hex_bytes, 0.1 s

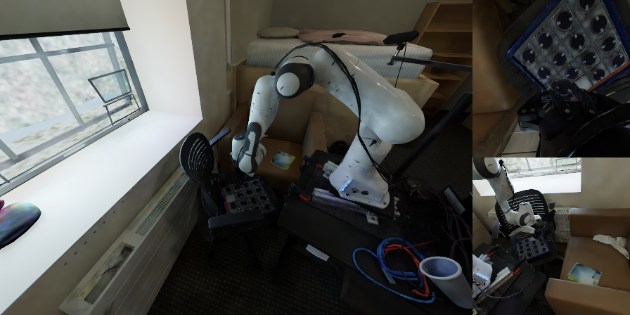R 25 808 707, 2 100 -2, -43 -1 -90, 45. Camera 618, 0 65 76, 100 0 0

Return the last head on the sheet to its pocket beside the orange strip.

7CD8D7843800800800B47
